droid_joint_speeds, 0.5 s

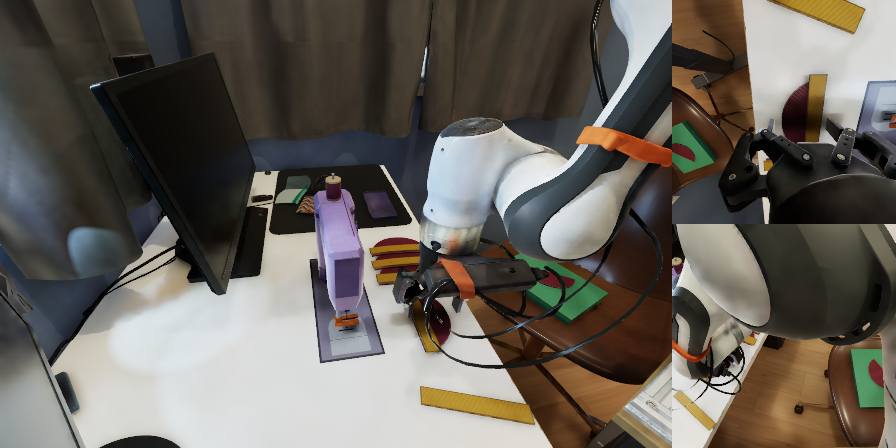R joints 43 26 3 -135 -5 162 73, 340 363 12, -1 -1 -100, 38 92 -1, 89. Camera 98 691 460, 74 -39 -55, -48 -88 -2

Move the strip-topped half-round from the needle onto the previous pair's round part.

[0.01, 0.00, 0.00, 0.00, 0.00, 0.00, 0.00, 0.00]
